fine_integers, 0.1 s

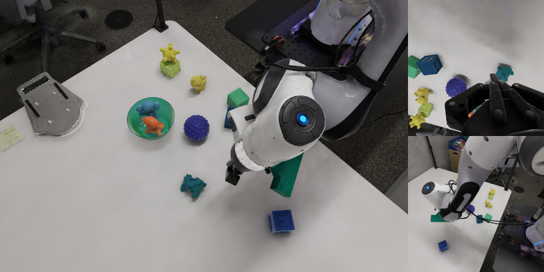R 592 103 169, 3 -25 -97, 92 38 -7, 0. Camera 805 234 826, -30 -33 -90, -73 69 -1
59159,10308,16903,16309,24716,-2911,13

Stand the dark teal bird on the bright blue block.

59162,10186,16861,16314,24775,-2884,35
